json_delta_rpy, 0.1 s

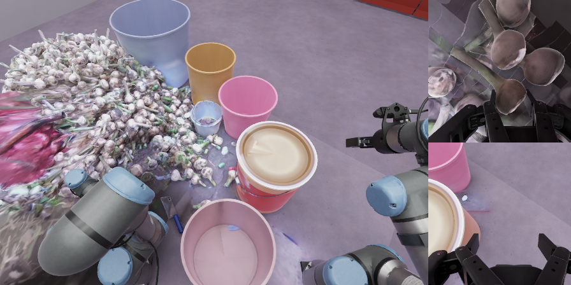R 375 -440 436, 50 0 -87, 2 -100 1, 87. L 267 563 25, 0 0 -100, -100 -6 0, 43. Camera -84 38 1083, 57 3 -82, 4 -100 -1

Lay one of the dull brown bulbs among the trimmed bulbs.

{"left": {"position": {"x": -0.2, "y": -0.3, "z": 6.1}, "grip": 0.04}}
